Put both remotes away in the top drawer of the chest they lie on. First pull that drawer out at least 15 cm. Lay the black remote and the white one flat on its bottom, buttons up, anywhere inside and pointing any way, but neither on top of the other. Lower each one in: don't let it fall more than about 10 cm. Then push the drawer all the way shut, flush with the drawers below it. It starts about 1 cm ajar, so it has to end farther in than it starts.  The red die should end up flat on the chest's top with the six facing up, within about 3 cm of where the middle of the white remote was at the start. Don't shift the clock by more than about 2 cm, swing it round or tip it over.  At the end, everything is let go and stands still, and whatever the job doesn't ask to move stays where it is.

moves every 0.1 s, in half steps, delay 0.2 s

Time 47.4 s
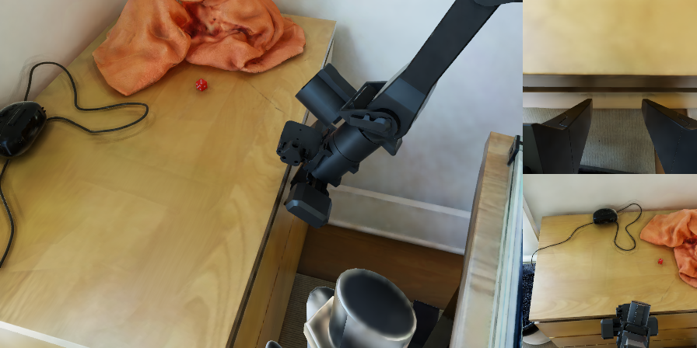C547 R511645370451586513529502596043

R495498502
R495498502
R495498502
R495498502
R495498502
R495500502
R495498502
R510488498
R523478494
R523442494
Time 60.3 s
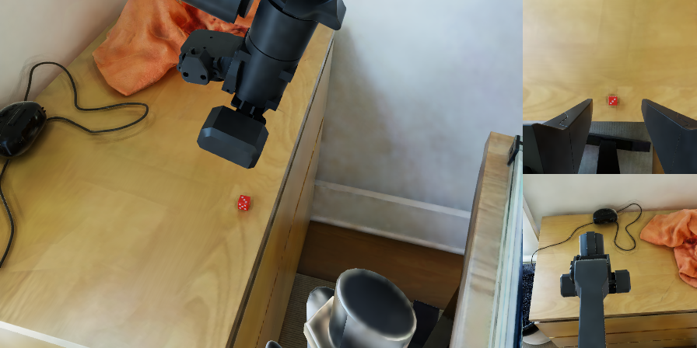C547 R490599350471595508528501596043

R503566499488498458500
R508562497489498460500
R508550497492500469500
R505530498494500481500
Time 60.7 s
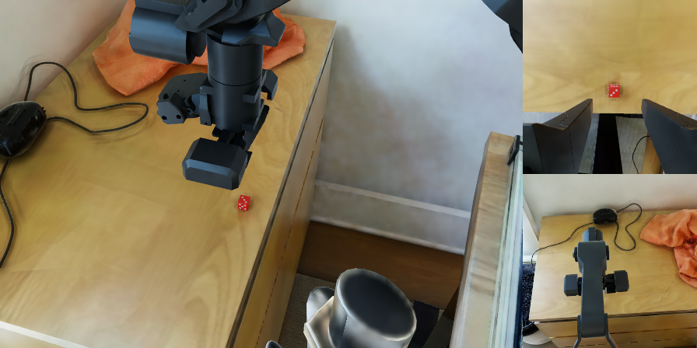C547 R491612350499600500528500596043

R503510499497500492500
hold
hold
hold
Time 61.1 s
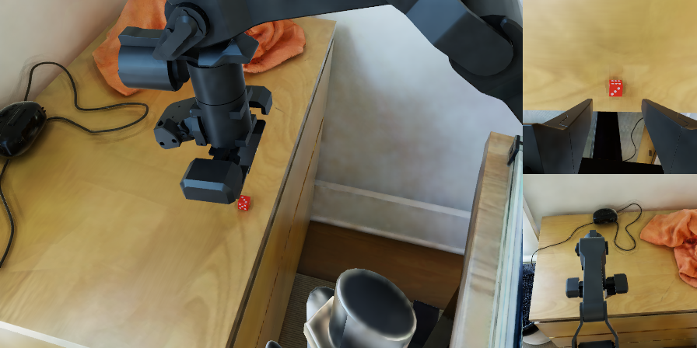C547 R492618350512599496528500596043

hold
R500510500500502500500
R500518500501506503500
R503526499500506500500
R503524499500506500500
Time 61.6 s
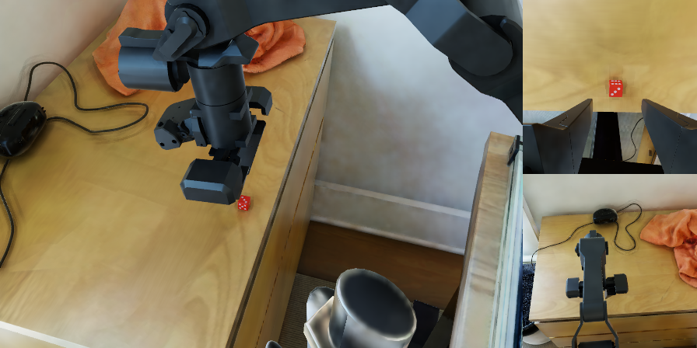C547 R492619350512599496528500596043

R500522500
R504522497
R500512500
R501512498
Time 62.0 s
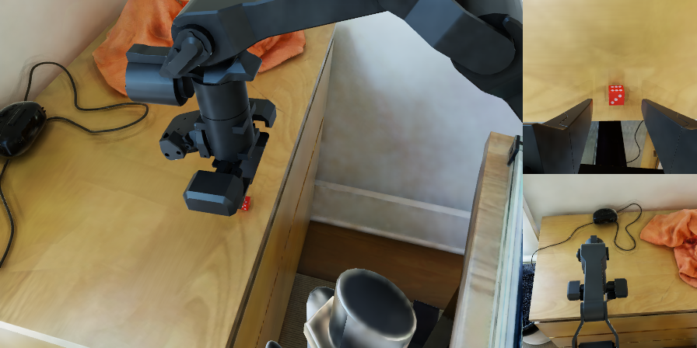C547 R493624350511599496531500595043

R500512500
R501512498
R500512500
R500506500
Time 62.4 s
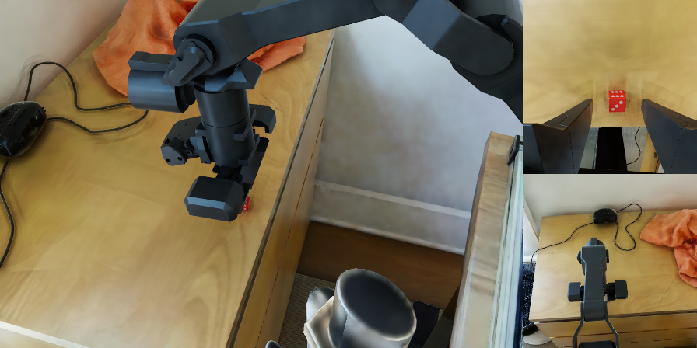C547 R493626350511599496531500595043

hold
R501500498500500500464
R501500498500500500464
R501500498500500500477
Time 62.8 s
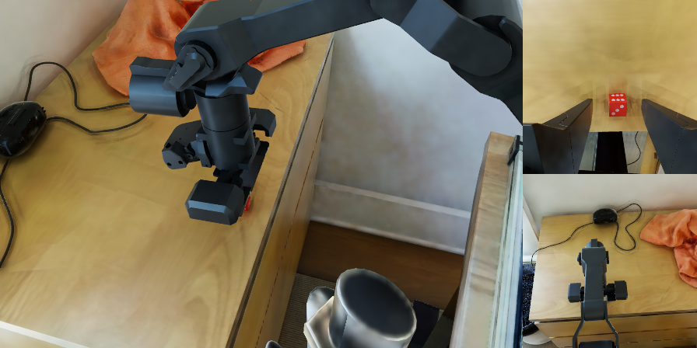C547 R493628350511599496531500595036

R500500500500502500495
hold
hold
R500486500
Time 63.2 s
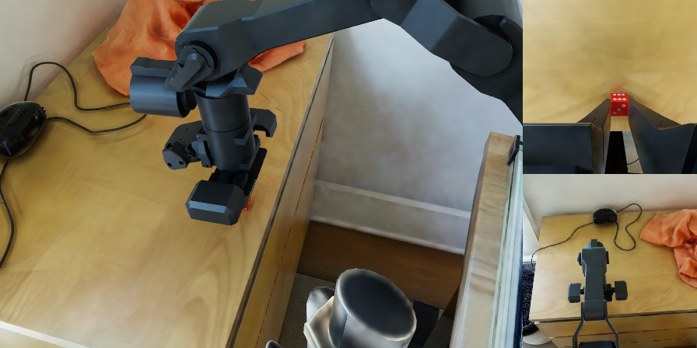C547 R493628350511599496531500595012

R500472500
R498464499
R500464500
R500478500
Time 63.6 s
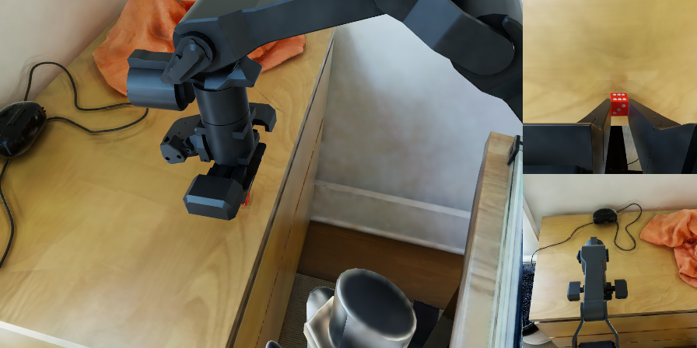C547 R493624350511599496532500595012

R500492500
hold
hold
hold
